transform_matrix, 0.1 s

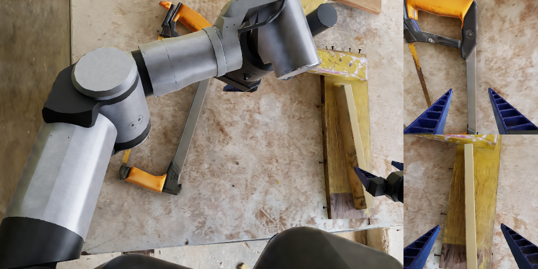R 411 -398 101, 51 25 -82, 43 -90 0, 103. L 456 7 80, 11 0 -99, -3 -100 0, 63. Camera 83 238 863, 30 -28 -91, 25 -90 36
right matrix: 0.741 0.434 0.513 0.411 0.358 -0.901 0.245 -0.398 0.569 0.002 -0.823 0.101; gripper: 0.103
left matrix: 0.994 -0.028 0.106 0.456 -0.028 -1.000 -0.002 0.007 0.106 -0.001 -0.994 0.080; gripper: 0.063

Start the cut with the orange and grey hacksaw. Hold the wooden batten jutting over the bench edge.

right matrix: 0.740 0.434 0.514 0.419 0.357 -0.901 0.246 -0.394 0.570 0.001 -0.822 0.087
left matrix: 0.994 -0.028 0.105 0.458 -0.028 -1.000 -0.002 0.007 0.105 -0.001 -0.994 0.064; gripper: 0.062
